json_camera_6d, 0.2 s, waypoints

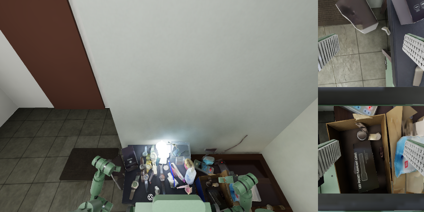R 485 544 1072, -1 47 88, 100 1 0, 85. L -354 487 1119, -1 52 85, 100 6 -3, 85. Camera 1280, 2 -71 -71
{"right": {"position": [0.485, 0.544, 1.072], "rotation": [0.014, -0.880, 0.474, 1.000, 0.015, -0.002], "gripper": 0.085}, "left": {"position": [-0.354, 0.487, 1.119], "rotation": [0.068, -0.851, 0.520, 0.998, 0.063, -0.028], "gripper": 0.085}}

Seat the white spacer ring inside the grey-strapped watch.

{"right": {"position": [0.485, 0.544, 1.072], "rotation": [0.014, -0.880, 0.474, 1.000, 0.015, -0.002], "gripper": 0.085}, "left": {"position": [-0.283, 0.539, 1.132], "rotation": [0.220, -0.765, 0.605, 0.975, 0.171, -0.139], "gripper": 0.085}}
